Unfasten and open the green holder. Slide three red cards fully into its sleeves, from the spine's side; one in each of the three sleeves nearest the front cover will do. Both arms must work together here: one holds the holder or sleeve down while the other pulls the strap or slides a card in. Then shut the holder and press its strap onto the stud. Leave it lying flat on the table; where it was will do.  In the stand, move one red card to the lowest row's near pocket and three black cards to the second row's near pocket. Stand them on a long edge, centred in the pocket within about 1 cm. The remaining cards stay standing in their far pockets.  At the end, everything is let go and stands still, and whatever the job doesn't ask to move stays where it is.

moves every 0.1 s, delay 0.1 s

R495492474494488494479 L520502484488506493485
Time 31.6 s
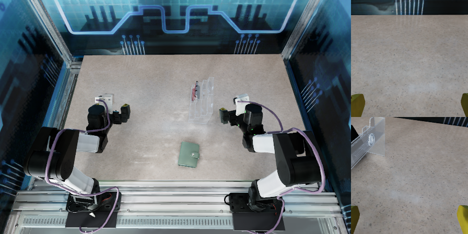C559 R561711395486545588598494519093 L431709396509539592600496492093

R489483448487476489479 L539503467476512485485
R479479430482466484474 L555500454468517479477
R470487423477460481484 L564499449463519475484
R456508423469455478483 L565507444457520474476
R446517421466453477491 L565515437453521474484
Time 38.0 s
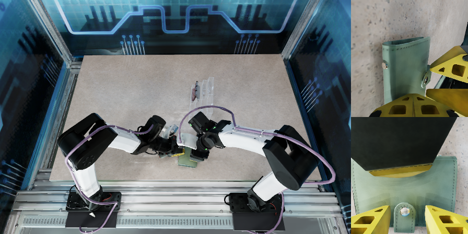C559 R515725346466594506517499599032 L507725346582558494557418496000

R505507496 L496506496
R504505496 L496506495
R503503498 L496506496
R502503498 L496506496
R502503498 L496506496
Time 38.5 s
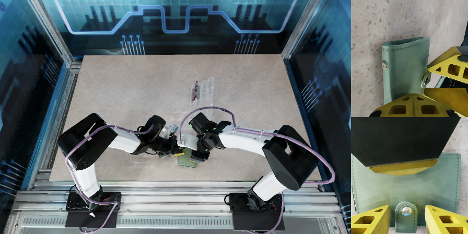C559 R515726346467594506517500599032 L507725346582557495557418496000

R502503498 L496506496
R503503498 L496506496498500502500
R503503498 L496506496498501503500
R502503498 L496506496498500503500
R502503498 L496506496497500503500
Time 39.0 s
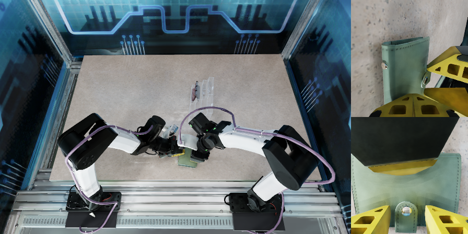C559 R515726346467594506517500599032 L507725346582557495557418496000

R502503498 L496506496497500503500
R502503498 L496506496498500503500
R503503498 L496505496498500502500
R503503498 L497505497
R502503498 L497505497
R502503498499499500494 L497505497
R502503498499499500494 L497505497
R502503498500499500488 L497505497
R502503498500499499488 L497505497
R503503498500499499488 L497505497
R503503498500500499489 L497504497
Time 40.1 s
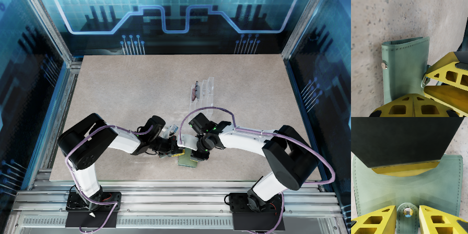C559 R515726345466594505516500599020 L507725346582557495557418496000

R503503498500500499494 L497505497
R503503498500499499494 L497505497
R503503499500500499494 L497505497
R503503499500500499504 L497504497
R503503498 L497505497
R503503498 L497505497
R503503499 L497505497
R503503499 L497504497
R503503499 L497504497
R503503498 L497505497
R504501498501500508490 L497505497
R505499498502500517490 L497505497
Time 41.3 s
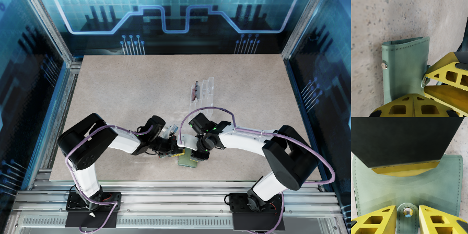C559 R515726345465594506516500599020 L507725346582557495557418496000

R505498498504499524490 L497504497
R505497498504499526490 L497504497
R505497498504499527490 L497505497
R506497498504499527490 L497505497
R507497498504499527490 L497505497
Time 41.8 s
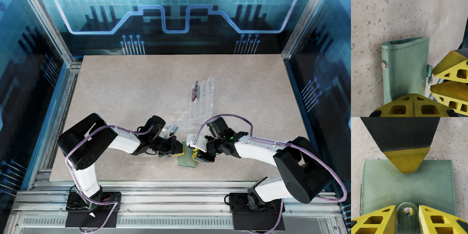C559 R516724345436576511516500599020 L507725346582557495557418496000

R509497497504499527490 L497505497
R507499497502499518522 L497505497
R505500498501499509522 L497504498
R501499498500499503515 L497504498
R497494501502498503500 L497504498
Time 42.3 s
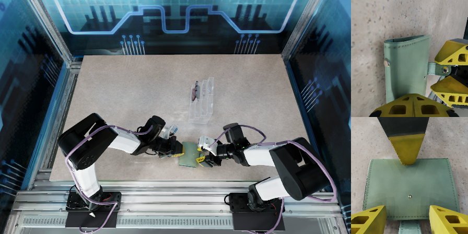C559 R519725344420559513517501598040 L507725346582557494557418496000

R498494501502498503500 L497504498
R498494501502498503500 L497504498
R498495501501498503500 L497504498
R497495500501499503500 L497504498
R497496500 L497504498
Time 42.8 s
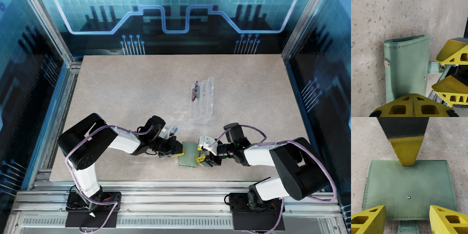C559 R519725345420558513516500599040 L507725346582557494557418496000

R498497500 L497504498
L497504498
L497504498
L497504498
L497504498
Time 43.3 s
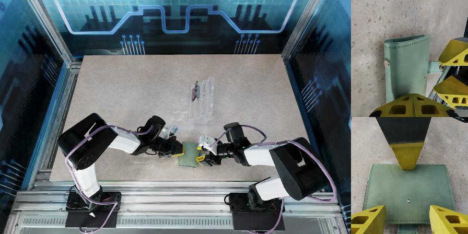C559 R519724345418556513516500599040 L507725346582557494557418496000

R508503499 L492498499499500504500
R515506499500501502500 L487493500499499506500
R515512499 L478495501499499511500
R510517497 L472497503500499514500
R499514497501497500500 L480503506502499511500
R494508501503497500500 L490506508503499506500
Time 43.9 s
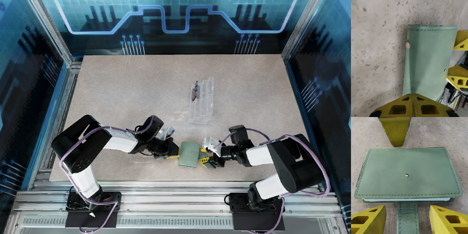C559 R523728344418556513518503598040 L500728343575566491566425500000

R490500504504498501500 L507496511507500499500
R489499504503499500500 L515493513507500497500
R491495504 L514493512506500497500
R494493504 L513493514506499497500
R494488506 L511493513506499497500
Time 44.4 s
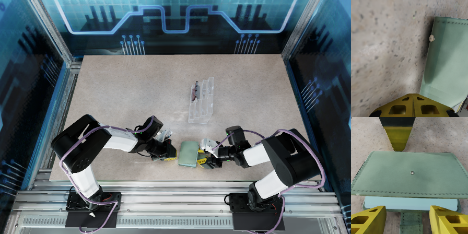C559 R520728343417554512515501599040 L498729342572569490569428500000

R492483507 L511493513506499497500
R494487507499502498500 L511493513506499497500
R494490508498502497500 L510493513506499497500
R495494507498503496500 L510493513506499498500
R493492506499502497500 L510493513506499498500
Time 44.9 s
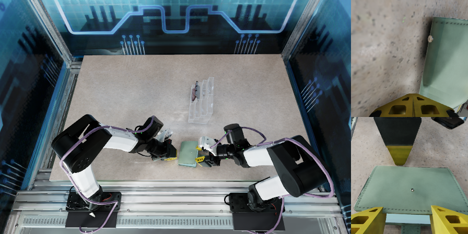C559 R517723344416553512514500599040 L499729342572569490569428500000

R493491507500502497500 L510493513505499498500
R493491509500503497500 L510493513506498497500
R493491509500503497500 L510493513506498497500
R494491509500503497500 L510493513506498497500
R496493509500503498500 L509493513505498498500
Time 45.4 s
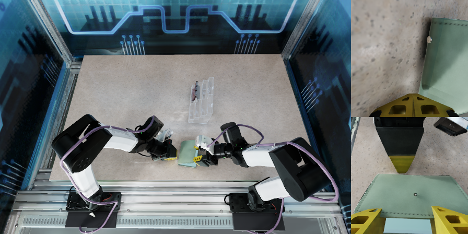C559 R515721344416554512514501599040 L499729343572569490569428499000

R498494509500503498500 L509493512505498498500
R499496508501502498500 L509493512505498498500
R499495508501502498500 L509493513505498498500
R499495508501502498500 L509493512505498498500
R499496508501502498500 L509493512505498498500
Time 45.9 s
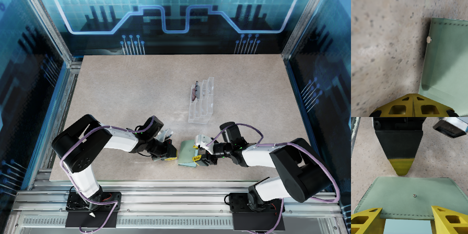C559 R514721344416554512515501599040 L499729343572569490569428499000

R499496507501502498500 L509493513505498497500
R499498504 L509493512505498498500
L509493512505498498500
L509493513505498498500
L509493512505498498500
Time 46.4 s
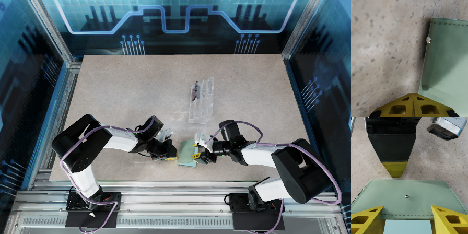C559 R514720346418555513516500599040 L499729343572569490569428499000

L509493512505498498500
L509493513505498498500
L509493512505498498500
R497498500 L486487516505498498500
R494496501 L463481520505498497500
R489493502500500499500 L451474524514508497514
R485490504500500497500 L449469524522517496510
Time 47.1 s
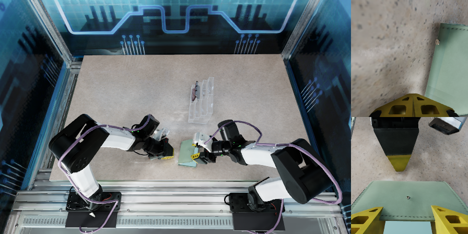C559 R513719346418556513516501599040 L492729345571570491570429501002

R475489505499501492500 L462463522532532494520
R468490507498502488500 L470458524539541492512
R464500508497503485500 L476451533543541492512
R465515509495504483500 L477449536544539492506
R472536507493506480500 L477446541541531493500
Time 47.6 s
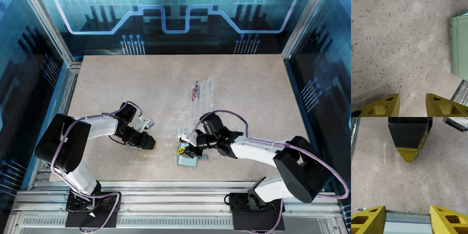C559 R497711348421560512512496599040 L473724352566574489566436461027

R477543506493506479500 L476444546539523494500
R484543506495505483500 L486453537531516494500
R489541507497505487500 L496462527524511494500
R496539506498504491500 L503469518518507495500
R498535505499503494500 L505470519516504495500
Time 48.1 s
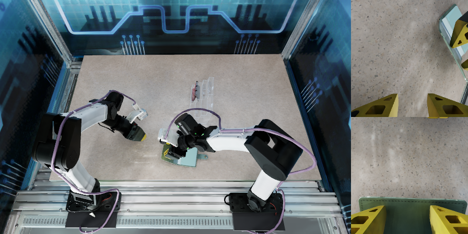C559 R487722349435575509514500599040 L464717360565575492552447433028

R498523506501502498500 L506469521515502494500
R496512507 L506469522515501494500
R496506506 L506472520513500495500
R497507504 L505480515509500495500
R498508504 L503490509505500496500
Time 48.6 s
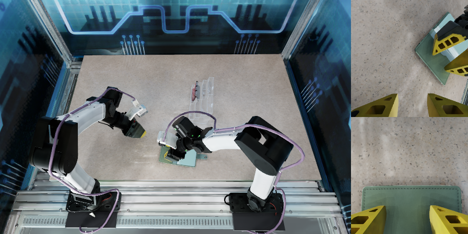C559 R487728350437577509516501599040 L465711363566575497549454426028

R499508502 L502497505502500497500
R501506501 L502499503
R501503500 L502499503
R502503499 L501500502
R503504498
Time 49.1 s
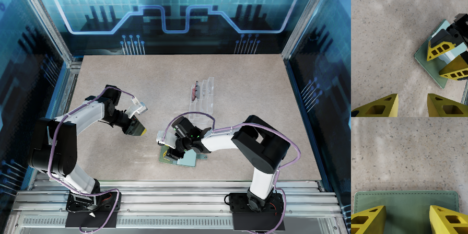C559 R486729351437576511516499599040 L465710365569573499548454425028

R503504497
R503504497
R503503497
R503503498
R502502498
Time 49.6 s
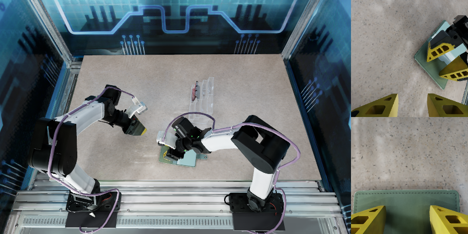C559 R486729351437577511516499599040 L466709365569573500548454425028

R502502498
R502502499
R501501499
hold
R501501499
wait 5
R501483505
R501465512
R504451524501506497500
R506439535505511497500
R516441551512526491500
R527450561516539484500
R537459568519550479492
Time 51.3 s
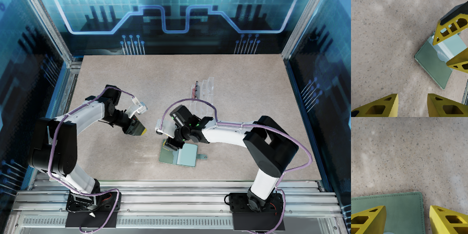C559 R488717360445581521528495596040 L466710365569573499548454425028

R543461573521556477492
R545463574522558476492
R548469572522560474500
R553471569521560473494
R556468565522560472500
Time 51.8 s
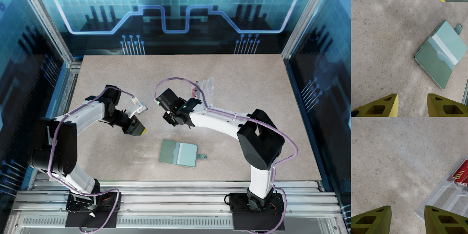C559 R498706388495580560574462556029 L466710365569573499548454425028

R555470558521555474495
R557474550520550475500
R557486540513535479500
R552495533507521484500
R544501528503510487500
